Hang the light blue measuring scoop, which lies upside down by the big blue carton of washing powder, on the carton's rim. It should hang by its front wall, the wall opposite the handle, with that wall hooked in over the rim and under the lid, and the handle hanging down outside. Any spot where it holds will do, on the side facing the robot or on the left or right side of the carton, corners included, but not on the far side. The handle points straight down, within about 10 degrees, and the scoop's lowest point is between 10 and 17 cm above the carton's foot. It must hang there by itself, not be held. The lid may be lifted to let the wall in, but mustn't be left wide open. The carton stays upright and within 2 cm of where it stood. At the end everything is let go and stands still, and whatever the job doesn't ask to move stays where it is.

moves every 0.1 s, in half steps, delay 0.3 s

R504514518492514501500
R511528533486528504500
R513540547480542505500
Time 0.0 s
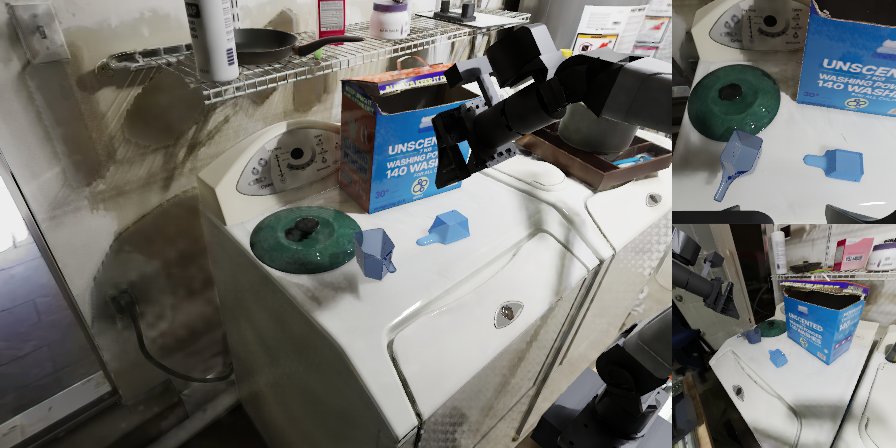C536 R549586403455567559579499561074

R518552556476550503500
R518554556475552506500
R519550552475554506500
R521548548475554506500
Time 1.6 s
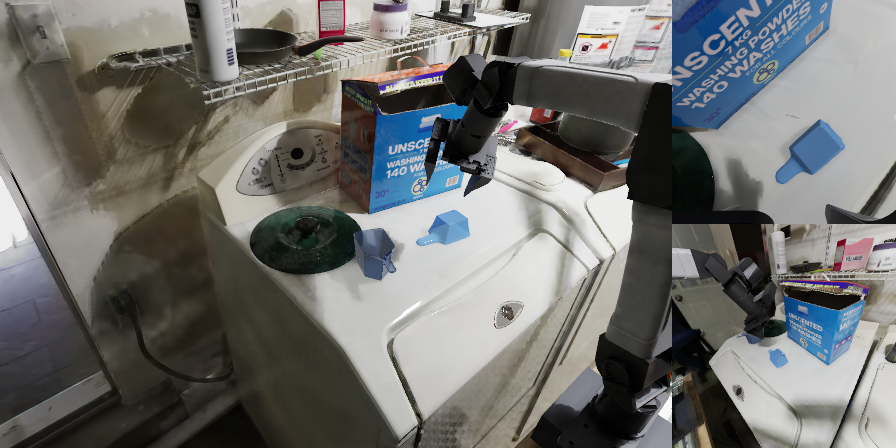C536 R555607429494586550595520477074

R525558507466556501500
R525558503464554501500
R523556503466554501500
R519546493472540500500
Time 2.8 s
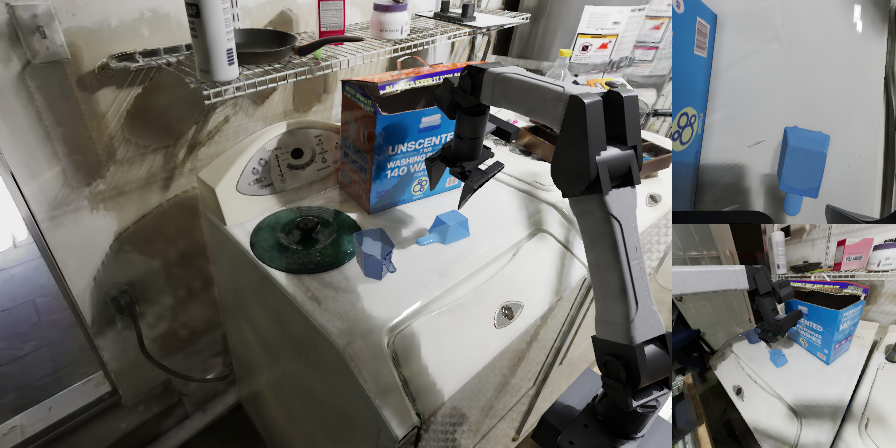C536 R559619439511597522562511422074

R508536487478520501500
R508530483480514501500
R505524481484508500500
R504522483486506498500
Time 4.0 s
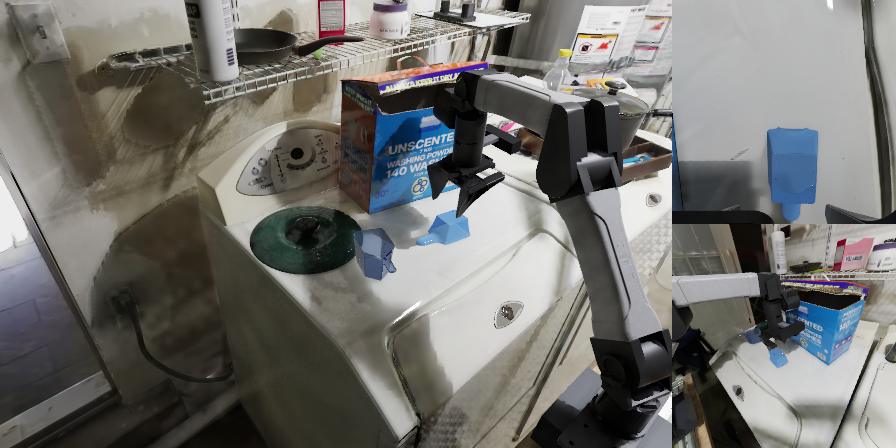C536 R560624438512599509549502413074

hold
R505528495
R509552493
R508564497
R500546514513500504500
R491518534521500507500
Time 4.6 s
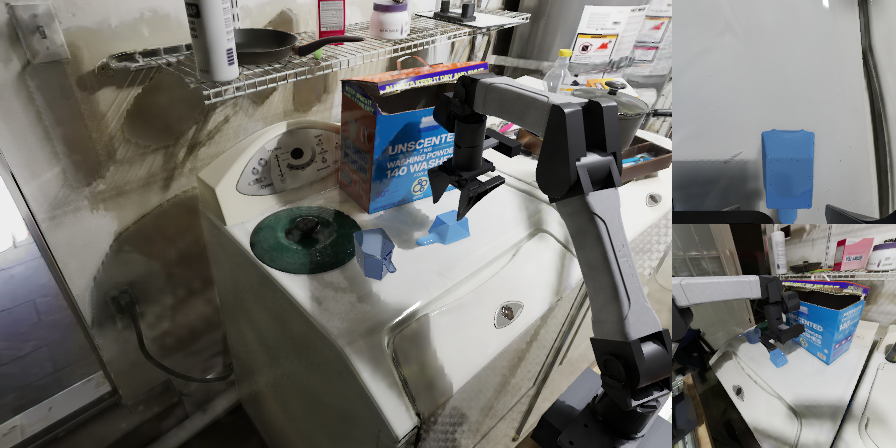C536 R561628437513599505548498412074

R487502536523500507500
R487496536521498507500
R487498536519498505500
R487498536519498505500
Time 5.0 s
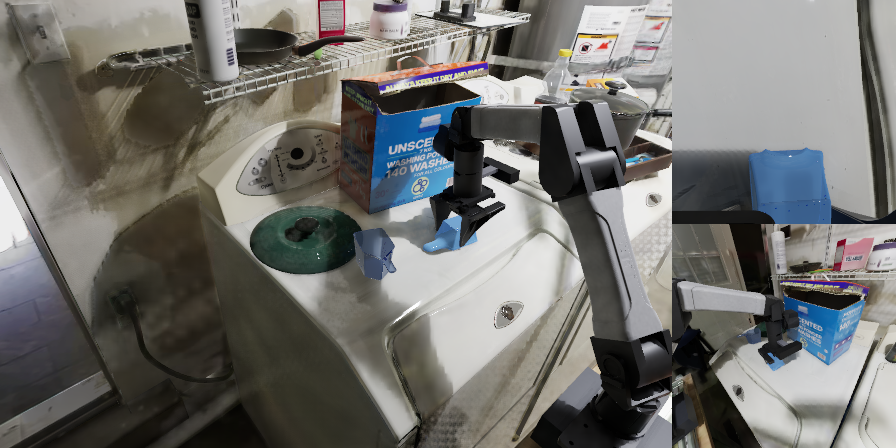C536 R563640432515599499547492412073

R487496536519498505500
R487496534519498505500
R487496536519498505500
R487496536519498505492
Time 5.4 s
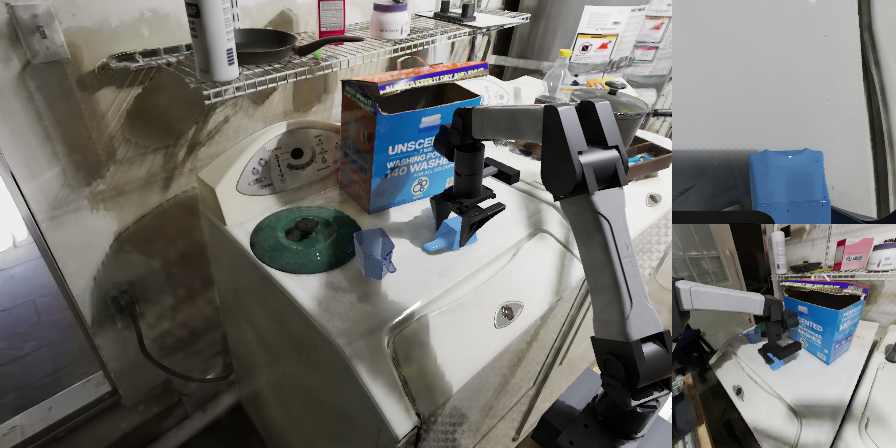C536 R563640432514599499547493412073

R487496534517498506492
R488496532515500504483
R492494517508500503483
R497494505504500499483
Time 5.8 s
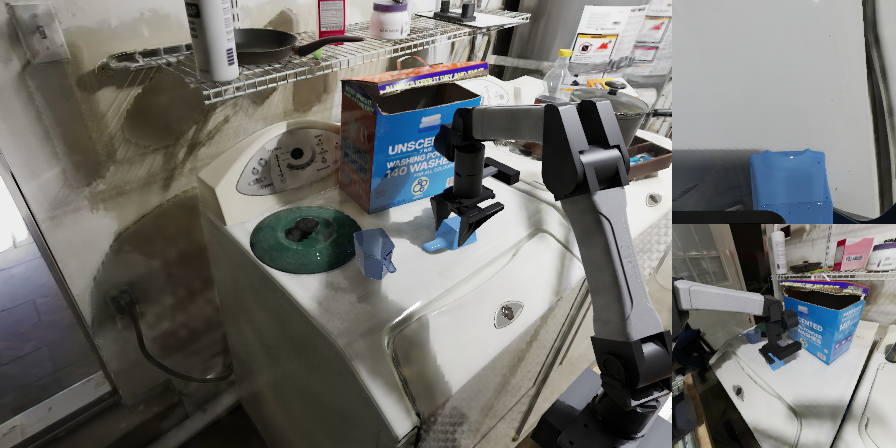C536 R563640434513599502548496412065

R502494498500500498483
R502494498500500498492
R504494497500500498492
R502482498500500498492
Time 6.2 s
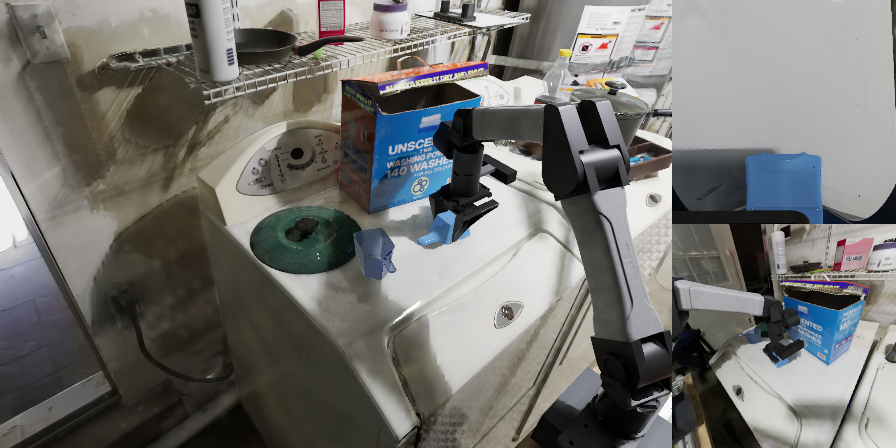C536 R561640437511599507548501412057

R504470497
R503444495510500503490
R505422493521500507490
R505432491519500507490
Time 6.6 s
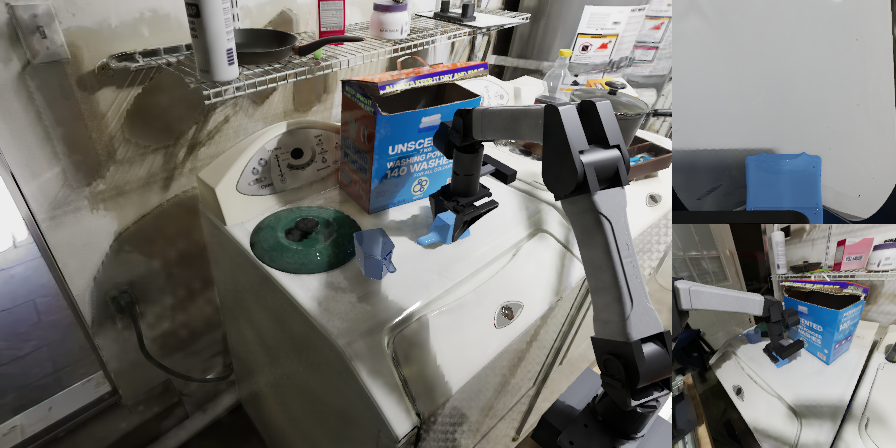C536 R561640437511599507548501412057

R504448497515500506490
R499474506508500503490
hold
R501502494
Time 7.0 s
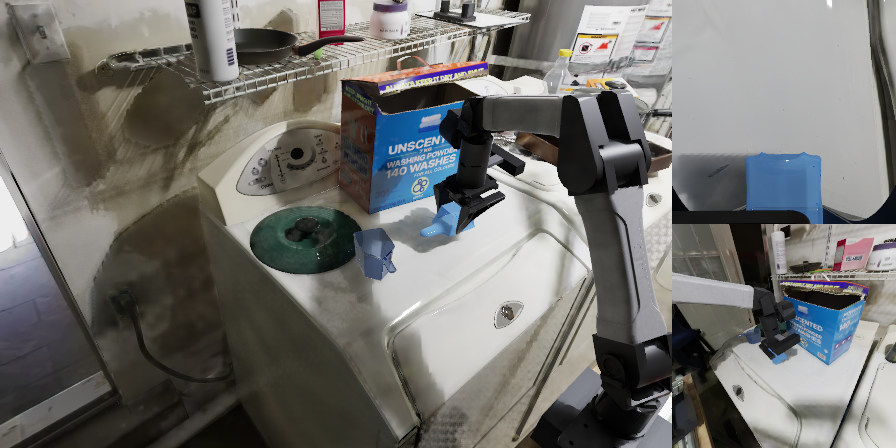C536 R562632436509599515548509413057

R501504494
R501502494
R501502494
R501502496
R501502496
R501502496
R501502496
R501502496
R501502496
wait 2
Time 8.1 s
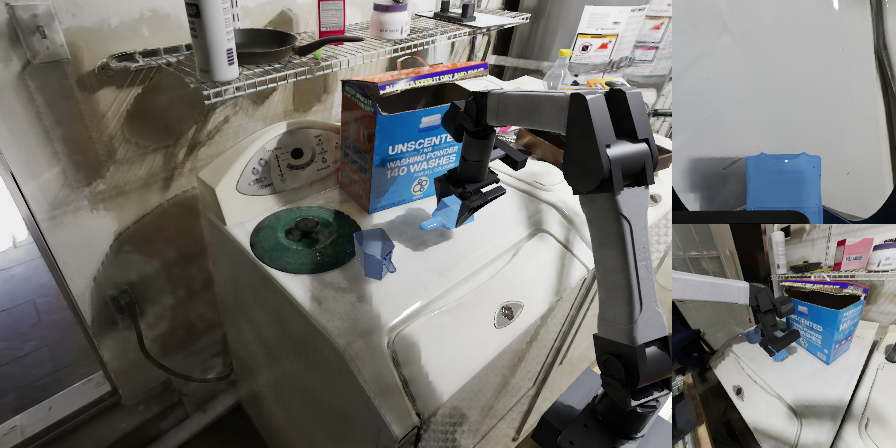C536 R562630437508598517548512413057

hold
R505488505512488500490
R510476513524478499490
R513460524534468499490
R514436544547462502490
R516424560555460502490
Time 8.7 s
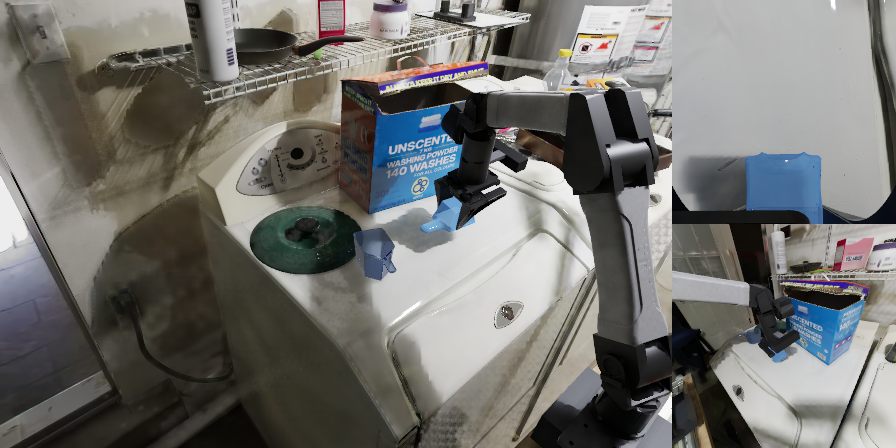C536 R562631436508598516549510414057

R521428562555460502490
R523434561553458501490
R523438561553456501490
R521438562553456501490
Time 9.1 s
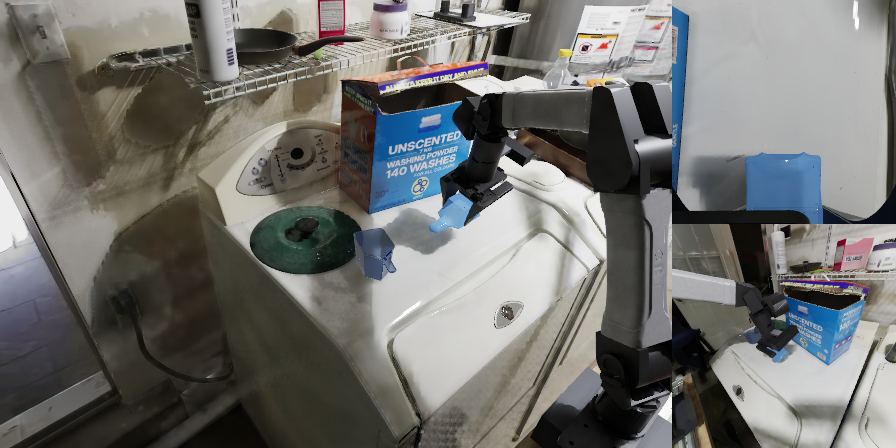C536 R565626437504595531562522425057

R520434560553454501490
R519428562553454503490
R519426564553452503490
R519426562555452500490
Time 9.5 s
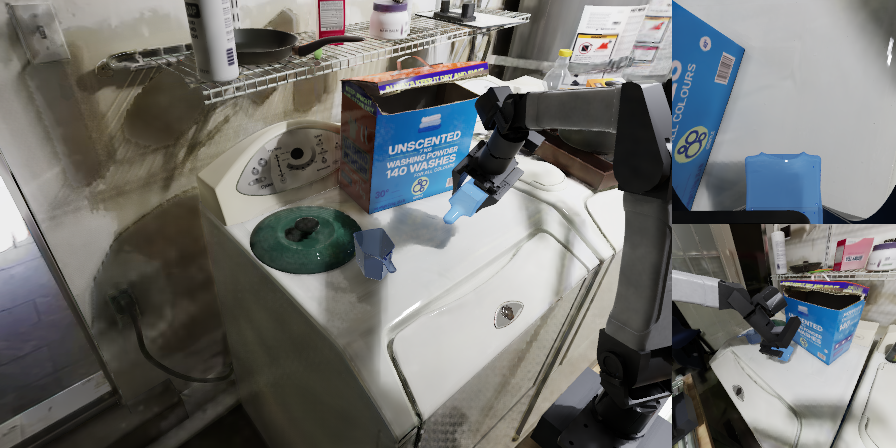C536 R571622442498587549574534442057

R518428560555452500490
R518430556553450501490
R518426558555450500490
R520426556555450500490
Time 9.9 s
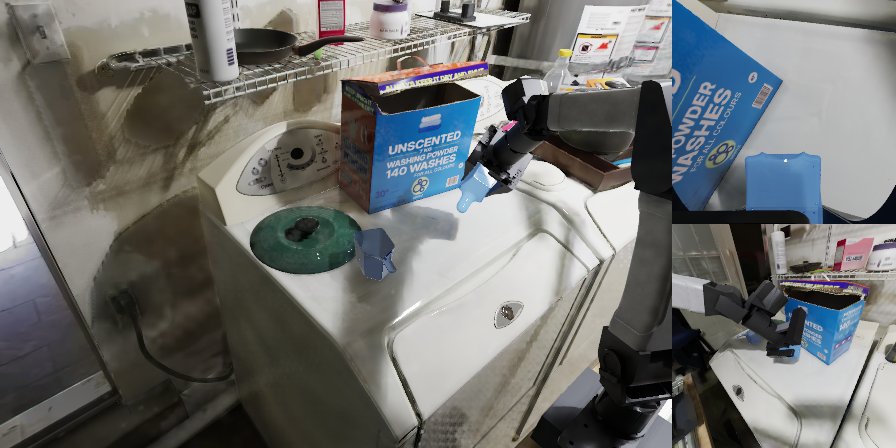C536 R577616450487576563583544464057

R520428554554450498490
R517434550554450498490
R515438550552450499490
R515446552552450497490
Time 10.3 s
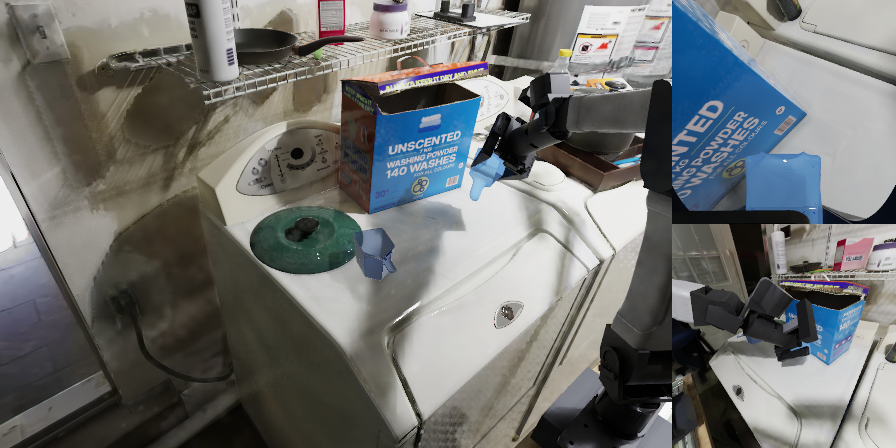C536 R582610457473563573587549490057

R516452554550450497490
R514450557552450497490
R514440555554450497490
R513436551556450496490
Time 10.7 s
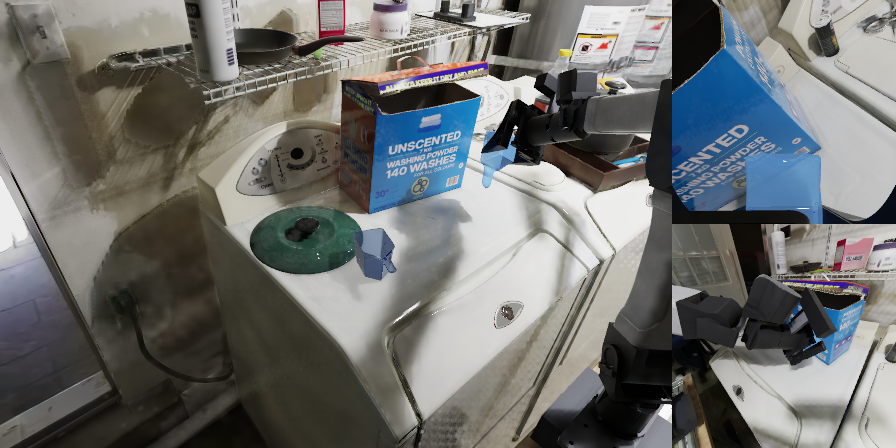C536 R587604463458547577586549517057

R511434549556450496490
R510440545556452496490
R510446541554452497490
R507452537554452497490
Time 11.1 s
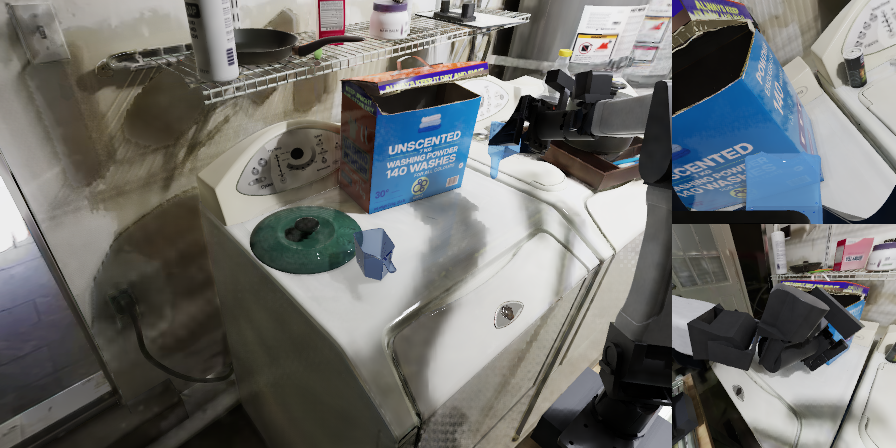C536 R591601470443533575580544542057

R507454535554452495490
R504456530554452495490
R502456526554452495490
R499458522552454495490
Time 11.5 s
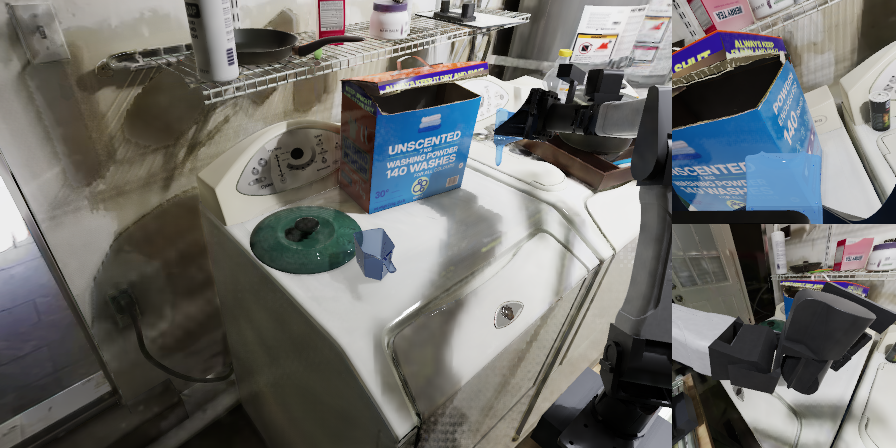C536 R594596477428517568569533564057

R497462519552454495490
R489472512540466496490
R484478504528476496490
R482482501516486498490
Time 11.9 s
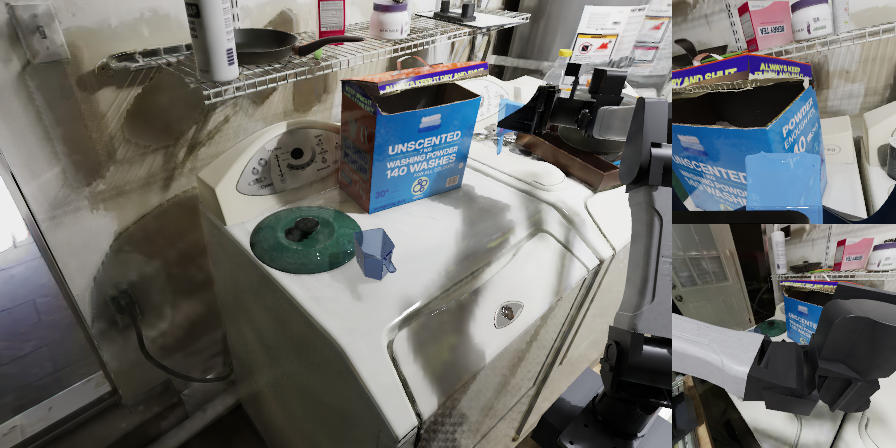C536 R595592482416504554554517582057

R480482505514490496490
R483486510512494496490
R479492511510494497490
R481500509506494499490
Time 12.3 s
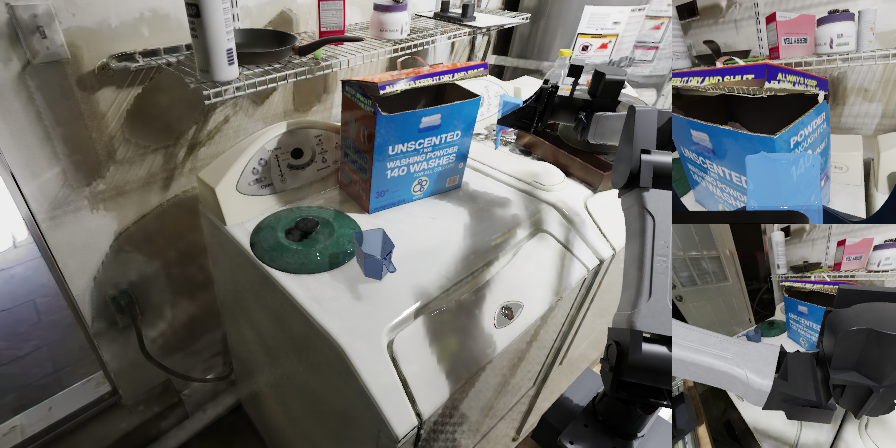C536 R594590483412499547546508588057

R487506508504496499490
R493506507
R497502506506496499490
R497502506506496499490
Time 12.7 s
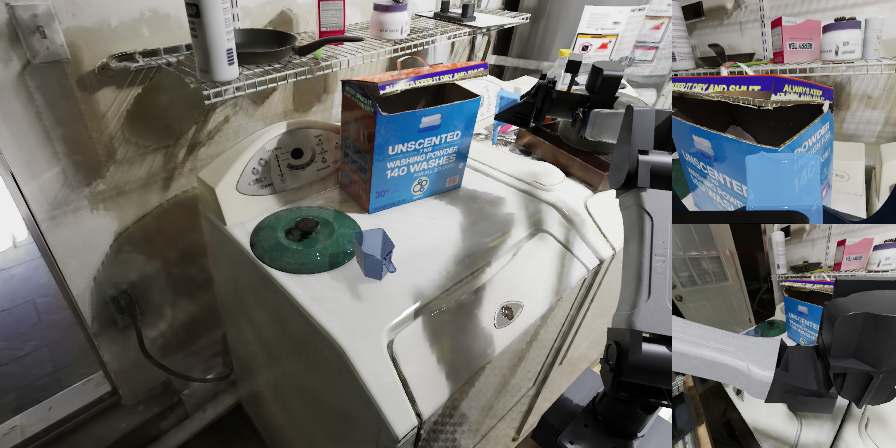C536 R592588484411499545545506589057

R497502505506496497490
R497500505
R496496501
R496496499
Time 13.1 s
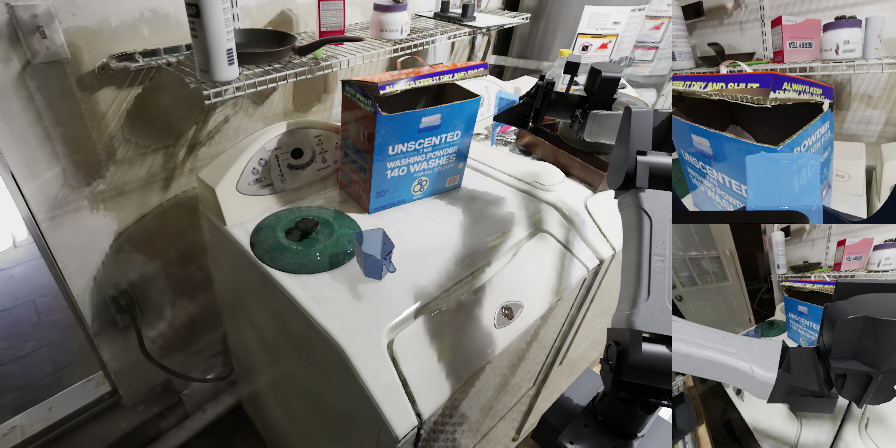C536 R592589484411498545545506589057

hold
hold
hold
hold
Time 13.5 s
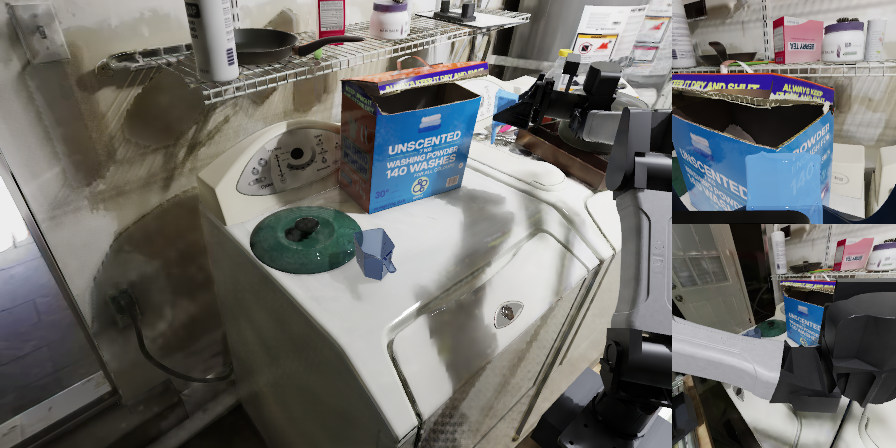C536 R592588485410498544544503590057

hold
hold
hold
hold
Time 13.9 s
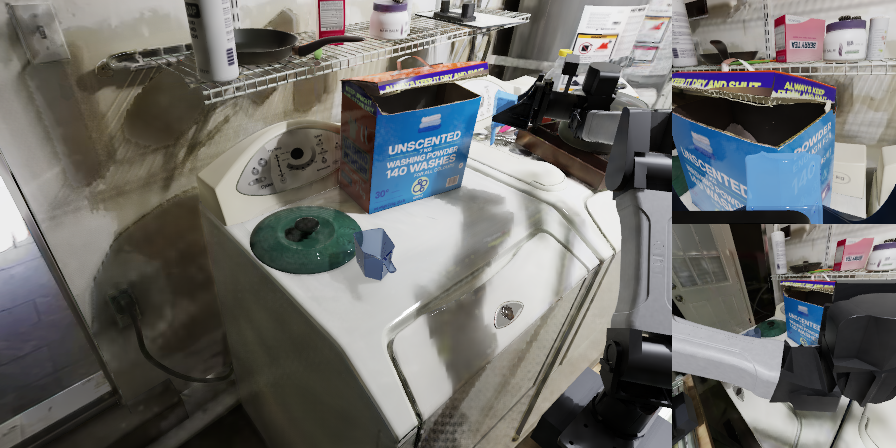C536 R591589485410498544544503590057

R483490506
R465484513500498502490
R452482519
R450490521
R465502521494502503490
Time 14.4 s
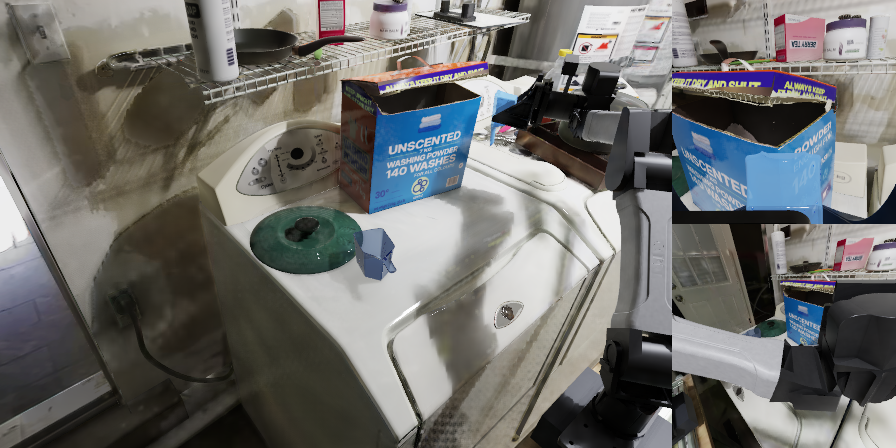C536 R591588485410499543543504590057

R483516521492506503490
R497524519492508503490
R500528516492508503490
R504532514494508503490
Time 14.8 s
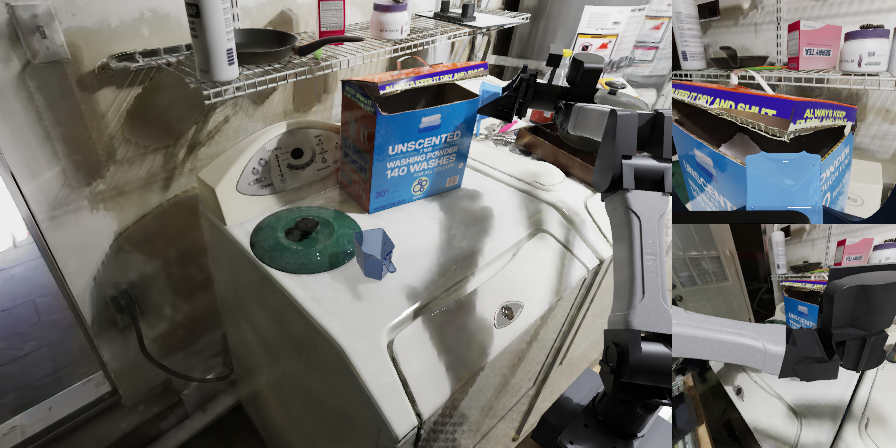C536 R582585486408498539539500592057

R504530512494506501490
R503532510494506501490
R503534510494506501490
R501538508494506503490
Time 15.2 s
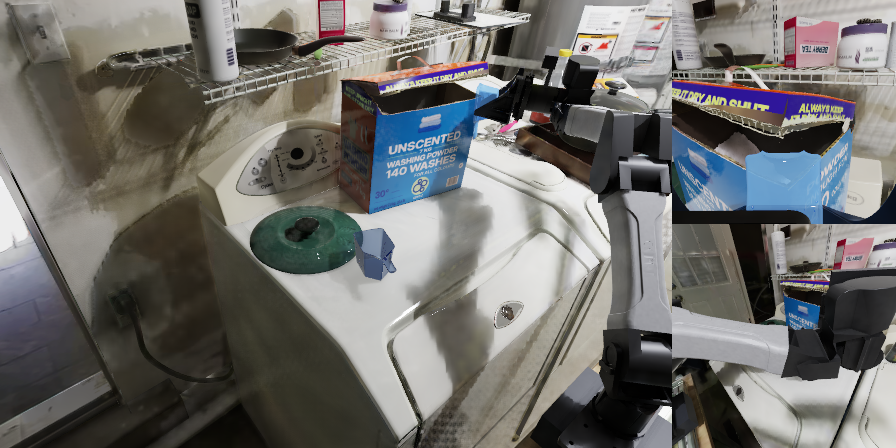C536 R581586487408498540540502592057

R501542508494504503490
R501536508496504503490
R501524508
R501518506
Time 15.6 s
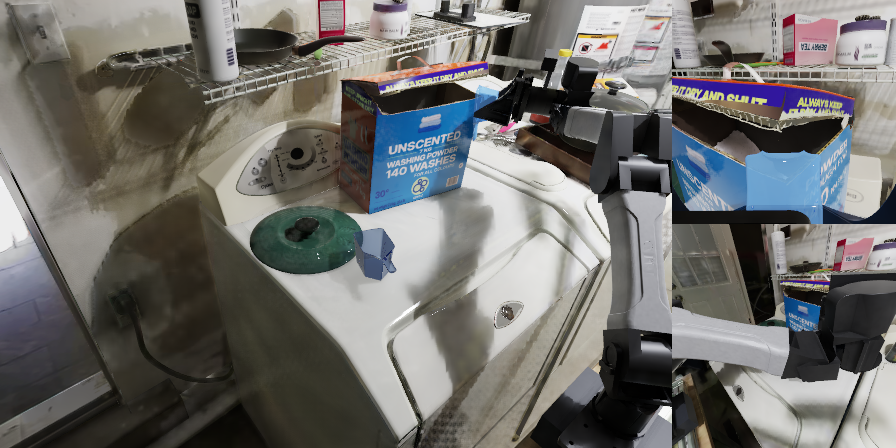C536 R581588488409498541541502591057

R503516506
R501516506496504501490
R501518504496504501490
R501516504496504501490
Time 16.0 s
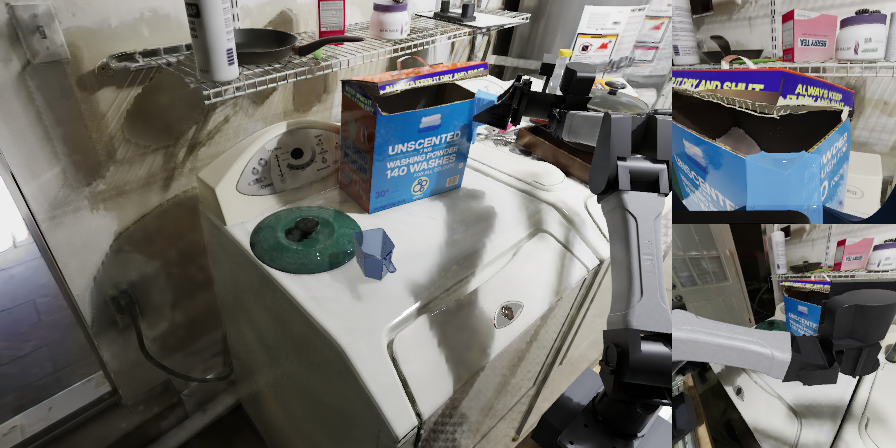C536 R581590488409498541541502591057

R503514504
R502508502
R500508502
R500508502
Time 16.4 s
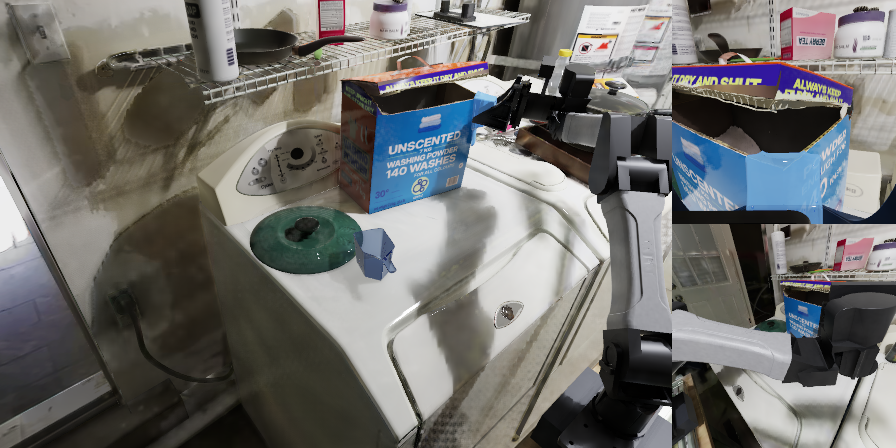C536 R581591488409498541541502591057

R502508502
R502508502
R500508502
R500508502
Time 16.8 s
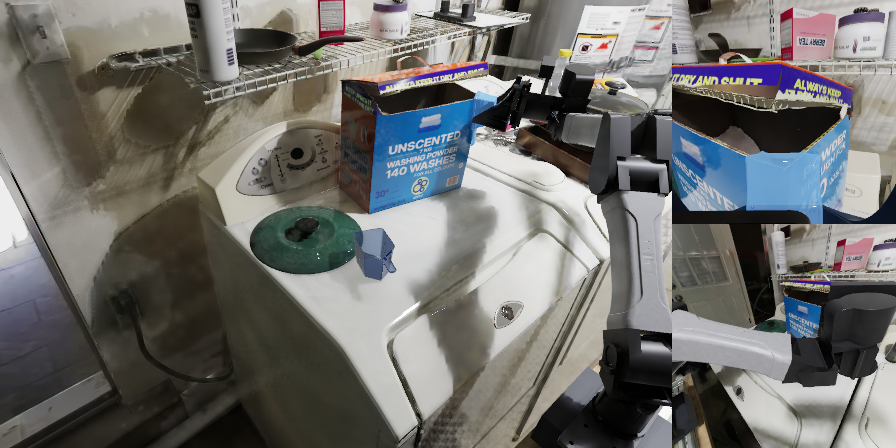C536 R581591488409498541541502591057

R500508502
R500508502
R500508502
R500508502494502503518
R500508502494502503518
R500506500496500501514
R499488496
R497472494510494499500
R497468496514494498500
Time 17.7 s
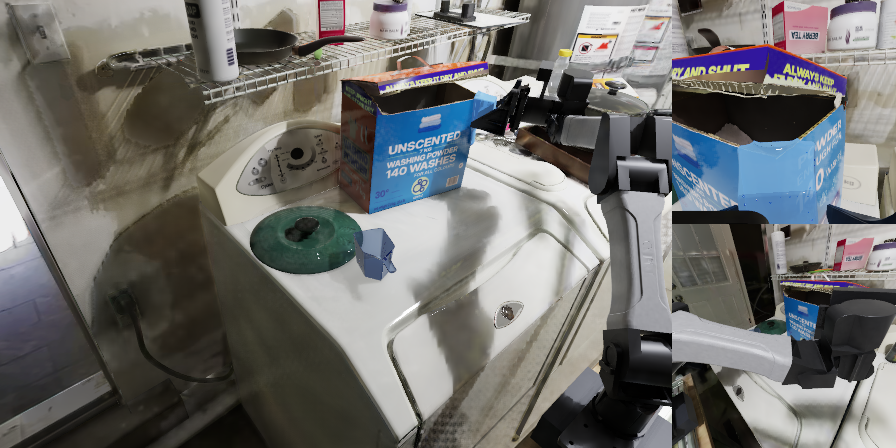C536 R582594489410499544544507590075

R497468496514496498500
R500470498514496498500
R509474493510496499500
R518478487508496499500
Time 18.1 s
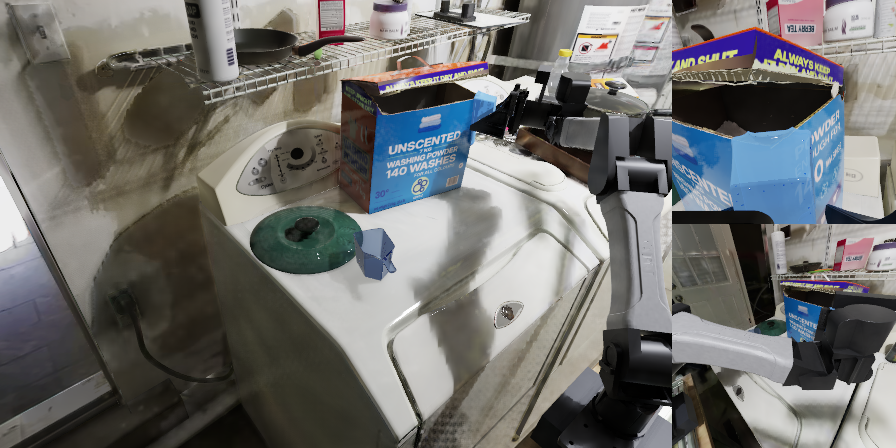C536 R582595489410500545544509589074

R536484481
R547486473
R562482469500504500500
R566476467498506500500
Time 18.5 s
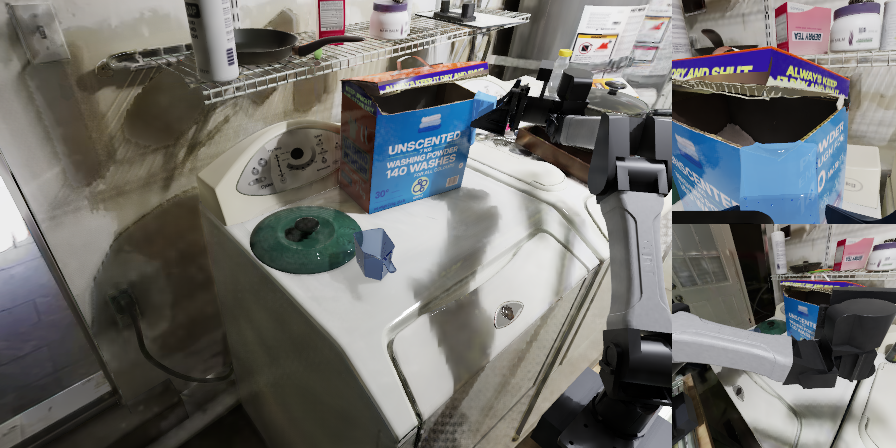C536 R582593489409498542542504591074

R552464468502506500500
R550440465506508499500
R551430461506512499500
R538440466504510499500
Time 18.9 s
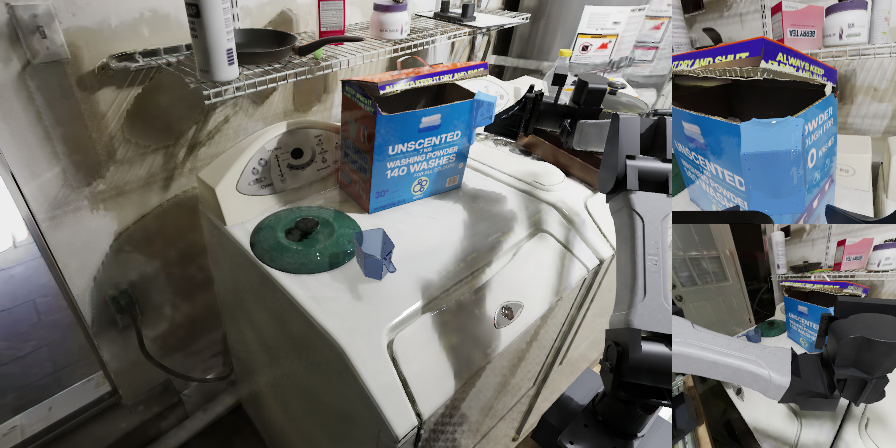C536 R590595486410499544544507590074

R525452476504506499500
R514472486
R507488489
R505490489
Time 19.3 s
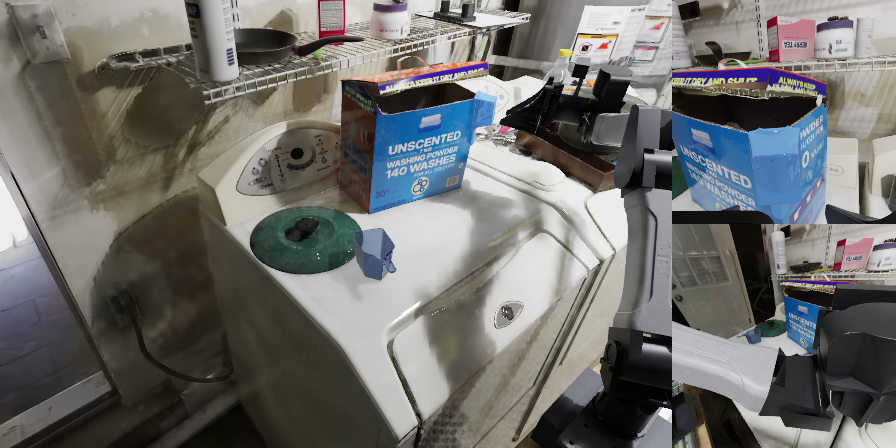C536 R597588483412498548548504588074

R503490490
R501490490
R501488492
R501488494
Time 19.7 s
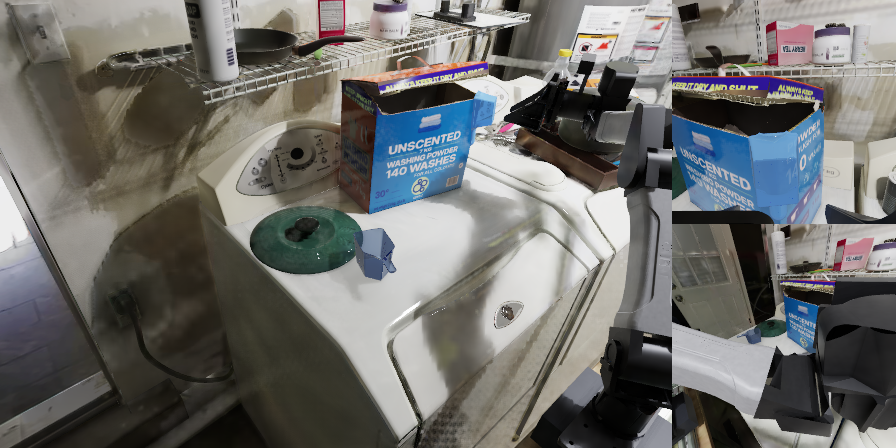C536 R598587482412498548548504588074

R501490496
R504498497
R504504499
R502508502
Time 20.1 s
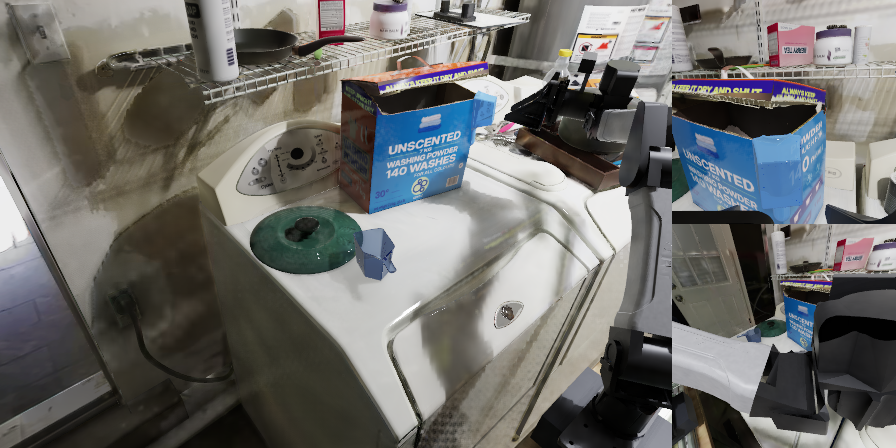C536 R597586481412498548548504588074

R502508502
R500506502
R500506502
R500506502
R500506502
R500506502
R500506502
R500504500
R500504502
R500504502
R500504502
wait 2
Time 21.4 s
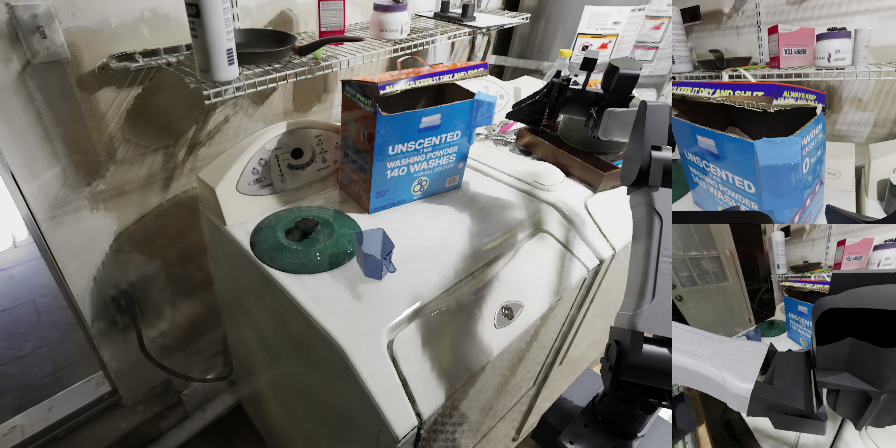C536 R598585481413498548548504587074

hold
hold
hold
hold
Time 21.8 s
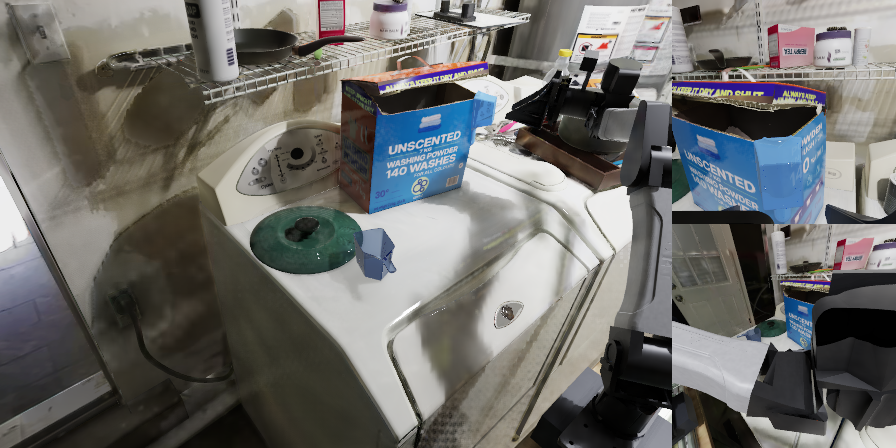C536 R598585481413498548548504587074

done
